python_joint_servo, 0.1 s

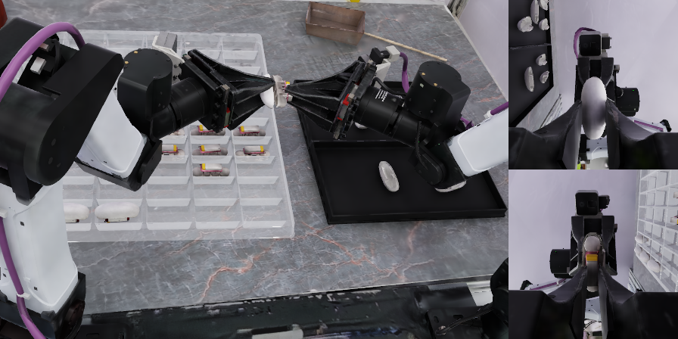R joints 27 94 27 65 -30 90, 298 -21 181, 54 84 -2, -3 -1 -100, 13. L joints -27 94 27 66 28 -90, 303 26 180, 58 -82 -2, 2 -1 100, 22. Camera -266 190 713, 61 -20 -77, -12 -98 16
right.servo_j([0.475, 1.648, 0.480, 1.138, -0.518, 1.567])
right.gripper.move(0.013)
left.servo_j([-0.472, 1.640, 0.470, 1.144, 0.482, -1.564])
left.gripper.move(0.022)

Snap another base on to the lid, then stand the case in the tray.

right.servo_j([0.463, 1.651, 0.483, 1.141, -0.534, 1.567])
right.gripper.move(0.000)
left.servo_j([-0.459, 1.641, 0.475, 1.141, 0.499, -1.564])
left.gripper.move(0.000)
